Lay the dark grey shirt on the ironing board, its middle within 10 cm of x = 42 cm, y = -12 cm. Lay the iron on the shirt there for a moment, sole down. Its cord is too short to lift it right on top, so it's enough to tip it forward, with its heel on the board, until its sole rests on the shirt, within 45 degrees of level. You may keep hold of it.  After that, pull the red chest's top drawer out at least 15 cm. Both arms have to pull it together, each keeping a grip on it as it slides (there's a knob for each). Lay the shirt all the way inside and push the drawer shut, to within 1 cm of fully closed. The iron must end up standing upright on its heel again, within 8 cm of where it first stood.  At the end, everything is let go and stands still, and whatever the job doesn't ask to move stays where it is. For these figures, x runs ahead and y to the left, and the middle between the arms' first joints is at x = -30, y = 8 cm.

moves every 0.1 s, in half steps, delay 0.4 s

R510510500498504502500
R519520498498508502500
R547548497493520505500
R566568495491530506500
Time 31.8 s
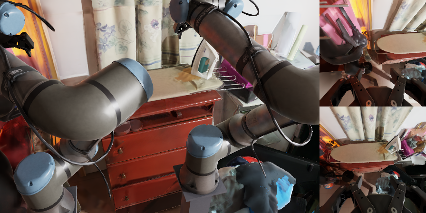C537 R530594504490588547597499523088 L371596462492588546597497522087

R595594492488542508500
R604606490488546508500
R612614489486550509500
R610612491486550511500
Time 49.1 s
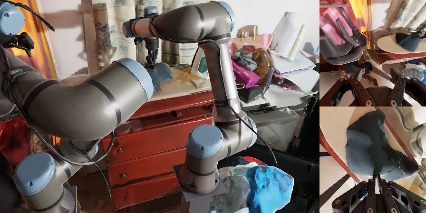C537 R489667574500600499535501594009 L371596462492588546597497522087

R500496500502500500540
R500492500500500500540
R502470498500500500540
R502450500500500500540
R518436491505502505540
R535430486508504510540
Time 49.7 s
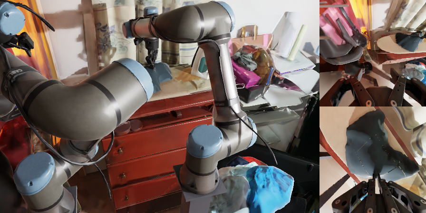C537 R489667574500600499535501594021 L371596462492588546597497522087

R575434470516510523529
R601442461523514531516
R628452458529520540500
R633458465530520543500
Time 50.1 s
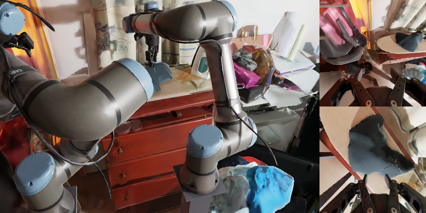C537 R491659573498600500535500594065 L371596462492588546597497522087

R643470479532522547500
R643476487534522547500
R647484496534524547500
R647486496535524550500
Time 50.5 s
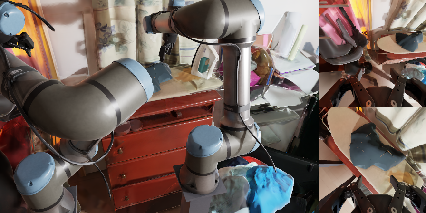C537 R509650566479597516545495589087 L371596462492588546597497522087

R644490504532522545500
R641494509528520542500
R635498520524516535500
R632504526521516530500
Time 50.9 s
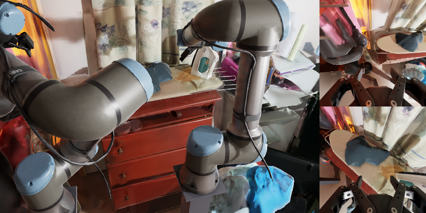C537 R539646564453577543561493579087 L371596462492588546597497522087

R623506536516512523500
R618508543513510519500
R604508543511506514500
R592508538510506512500
